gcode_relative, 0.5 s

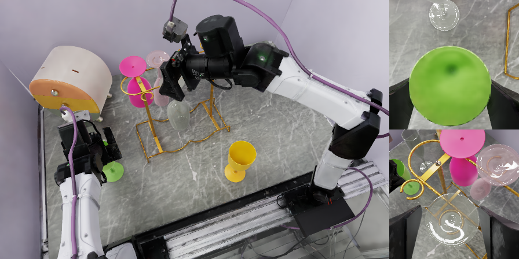R 351 69 359, 61 68 -40, 74 -68 -2, 77. L 311 326 148, 69 5 -72, 7 -100 0, 82. Camera -85 147 833, 49 -16 -86, -32 -95 0

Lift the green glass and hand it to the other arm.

T1 G91 G1 X-15.0 Y-17.8 Z41.8 A4.9 B-2.8 C-0.8 S91.6
T2 G91 G1 X-10.5 Y-9.9 Z63.7 A-5.0 B-0.6 C-0.1 S41.3
